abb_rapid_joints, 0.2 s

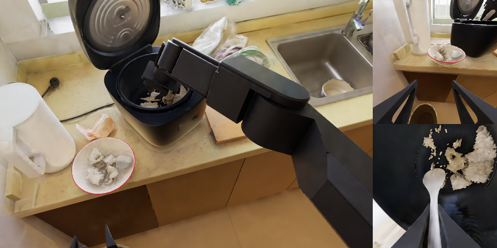R joints -77 -5 72 -29 -111 -53 54, 640 24 160, 14 36 -92, -45 -80 -38, 15. L joints -28 1 10 119 4 -5 -15, 307 253 89, 97 7 -24, 7 -100 0, 70. Camera 113 71 773, 54 -15 -83, -27 -96 0
T_ROB_R: MoveAbsJ [-76.6,-4.9,72.2,-29.3,-111.3,-52.8,53.9], vmax, fine, tool0;
T_ROB_R: g_MoveTo 15.0;
T_ROB_L: MoveAbsJ [-28.4,0.7,10.0,118.9,4.0,-5.0,-14.9], vmax, fine, tool0;
T_ROB_L: g_MoveTo 70.1;

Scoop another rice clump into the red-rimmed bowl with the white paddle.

T_ROB_R: MoveAbsJ [-75.9,-3.9,72.5,-41.0,-110.0,-62.3,43.8], vmax, fine, tool0;
T_ROB_R: g_MoveTo 0.0;
T_ROB_L: g_MoveTo 70.4;
